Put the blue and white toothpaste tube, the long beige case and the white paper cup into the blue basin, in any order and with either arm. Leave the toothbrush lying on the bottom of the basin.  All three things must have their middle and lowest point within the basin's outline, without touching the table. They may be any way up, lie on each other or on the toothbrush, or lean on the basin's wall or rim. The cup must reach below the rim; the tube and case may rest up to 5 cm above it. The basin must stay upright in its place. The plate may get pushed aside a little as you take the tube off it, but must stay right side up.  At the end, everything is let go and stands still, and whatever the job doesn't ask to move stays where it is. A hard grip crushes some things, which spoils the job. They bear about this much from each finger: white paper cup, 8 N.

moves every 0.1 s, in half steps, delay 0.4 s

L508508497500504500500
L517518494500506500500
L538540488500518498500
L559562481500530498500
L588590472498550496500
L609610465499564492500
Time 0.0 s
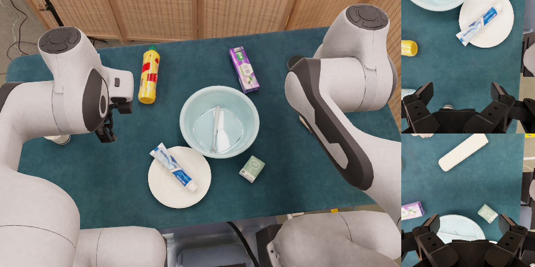C568 R569692347499600500505500400085e577608229 L444695336502600498506498400085e452609219

L620626458499578490500
L624638456497584490500
L616644458497584492500
L607650463495582493500
L584640472495566495500
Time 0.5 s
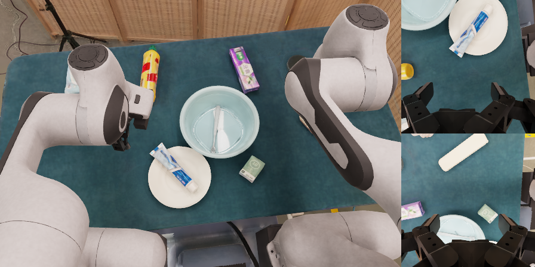C568 R569692347499600500505500400085e577608229 L455706333502600498481498402085e448609220

L565632480493554495500
L540606489492534497500
L523584493492520497500
L512554497494508499500
L508532499496504498500
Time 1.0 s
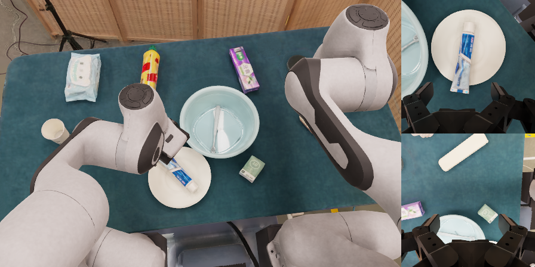C568 R569692347499600500505500400085e577608229 L474729326506600498437502422085e443605230

L506516499
L508508499
L508506499
L508506499
L506506499
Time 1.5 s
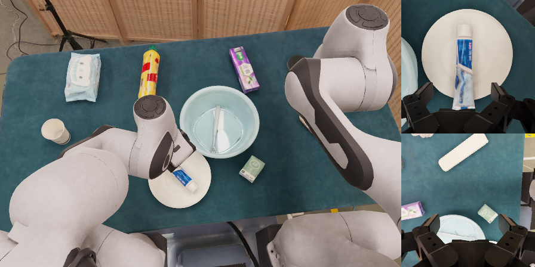C568 R569692347499600500505500400085e577608229 L477741325505600495429500430085e446601245

L504506500
L502506500
L500506500
L500504500
hold
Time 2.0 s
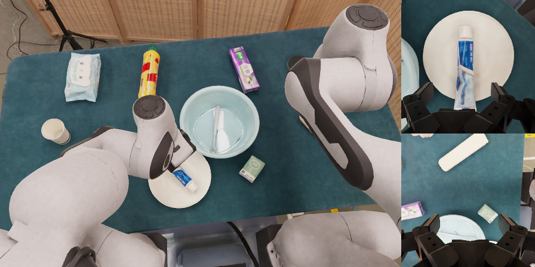C568 R569692347499600500505500400085e577608229 L478741325506600495428501430085e446601245

hold
hold
hold
hold
hold
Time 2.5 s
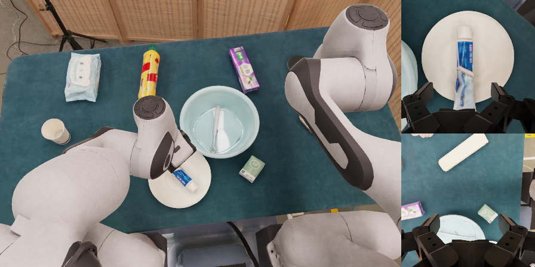C568 R569692347499600500505500400085e577608229 L478742325506600494428500430085e446601247

hold
L503504494500500500475
L507508489500500500475
L512516481500502500478
L515526476500502502492
L511534477
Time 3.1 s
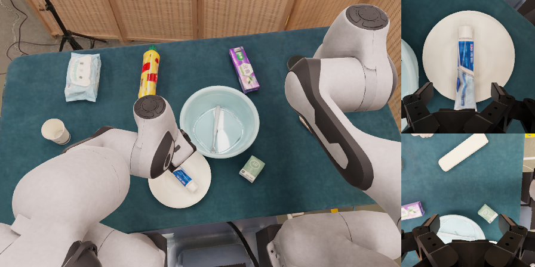C568 R569692347499600500505500400085e577608229 L478742325506600494428501430085e446601247

L506538481
L502542484
L501544488500500502500
L501548490
L501550490
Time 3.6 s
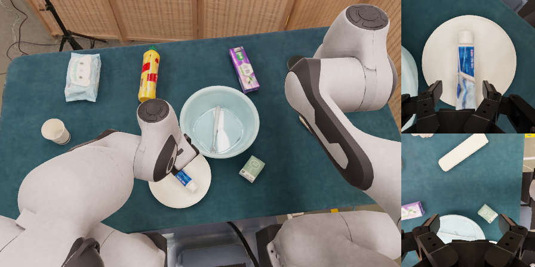C568 R569692347499600500505500400085e577608229 L480744323507600494427501431060e447601248

L501552490
L501552490
L501548492
L499544494
L498536496
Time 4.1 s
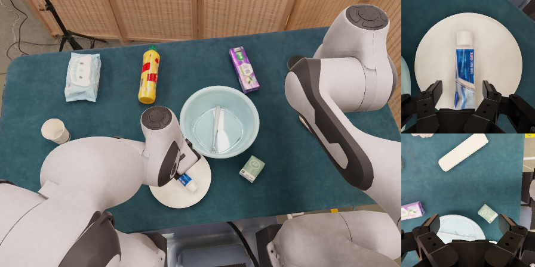C568 R569692347499600500505500400085e577608229 L481751322507600494428500431060e451601258

L500528500
L502516502
L503508504
R510510501500492500500 L503502504502502500468
R518518502500482500500 L502500504502502500468
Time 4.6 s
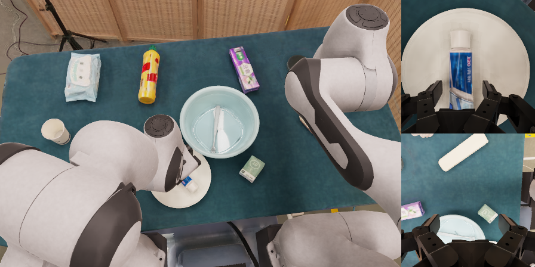C568 R569692347499600500505500400085e577608229 L481759320506600493428500431060e456602268

R542542503500456500500 L502500504502500500471
R564566506500432498500 L502500502500500500485
R580586506500408498500 L500500502500500500493
R582598506498392498500 L500500502500500500493
R576598507498382498500 L500490502500500500493
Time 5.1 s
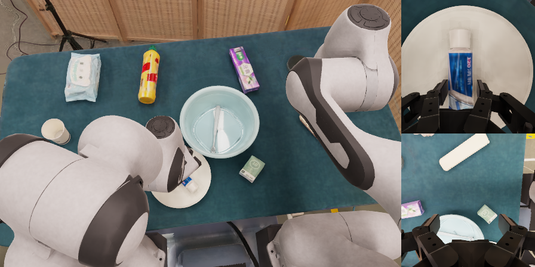C568 R569693348499600500510501401085e578608229 L481761321506600493427500431039e458602271

R571594509498378498500 L500480502
R567590510498376496500 L498456504
R567586510498376496500 L496434503
R565588510498376496500 L494400503
R566590508498376496500 L489372505
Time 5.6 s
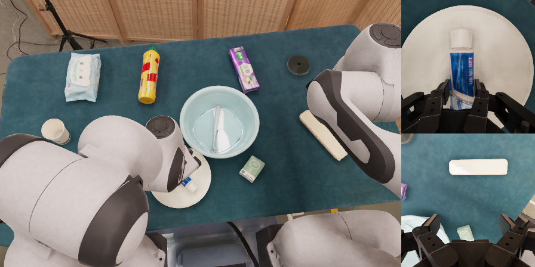C568 R585706348498600501565502424085e583607233 L481761321506600493427500431035e457602270

R566600508498374496500 L493358505504494498490
R566606508498374496500 L495354505506494499490
R558614507499386494500 L514374522508508501490
R552618506497398494500 L527396540507520505490
R534602504497428492500 L558428573505552507490
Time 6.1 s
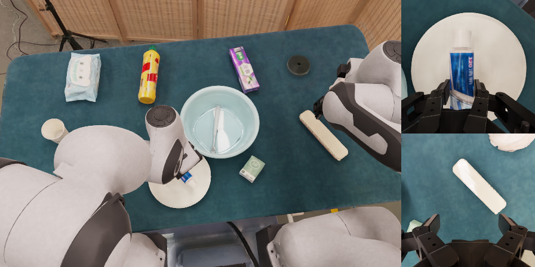C568 R598720350498600501600502492085e590605243 L482752323506599490426498433035e452601261

R522584503495454491500 L585456601503580506490
R510554503497476494500 L604480621499604508490
R502532504497488496500 L615502633497614510490
R498516504 L604516627495600511490
R498508504 L590520620495584511490
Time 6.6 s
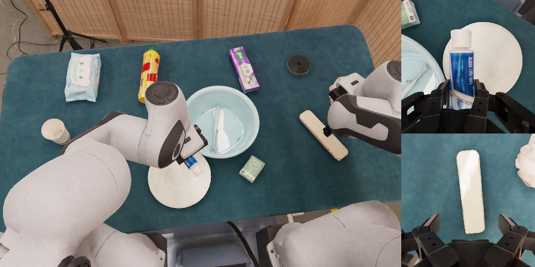C568 R608738350498600502585501553085e593603258 L489731330508599494417504445035e445601247

R500506504 L563514592495556509490
R500506504 L542502570497536508490
R500506504 L517490540499518508490
R500506502 L500482518501510506490
R502506502 L489478505501506506490
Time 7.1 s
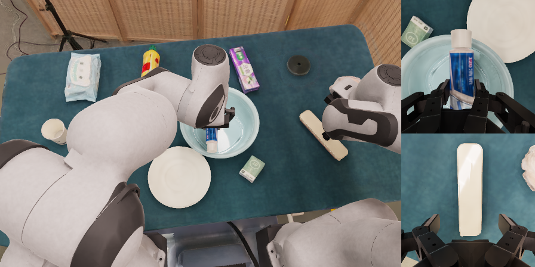C568 R608742351500600500581500559085e591602265 L510731351503600492400503503035e458602269

R502504500 L486476498501504506490
L486476496499502506490
L486476496
L488478499
L490480499
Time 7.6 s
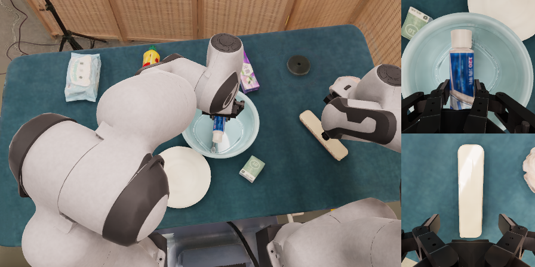C568 R608743351500600500581500559085e591602266 L515733358501600491401502514035e464605278

L490486497
L493492495
L495498495
L497502494
L499506494
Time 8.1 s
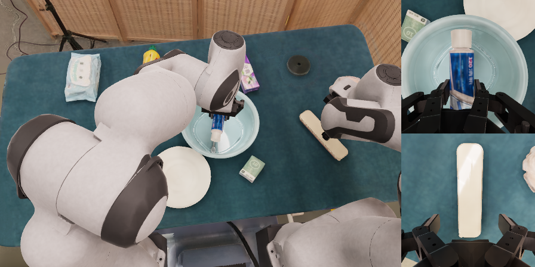C568 R608743351500600500581500559085e590602267 L514731358499600491401500516035e464605278

L498506496
L500504498
hold
hold
hold
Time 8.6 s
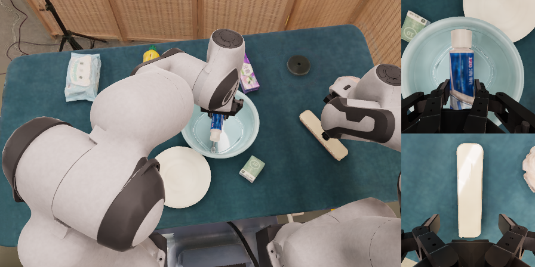C568 R608743351500600500581500559085e590602267 L513730358498600491401500515035e463604277

hold
hold
hold
hold
hold
hold
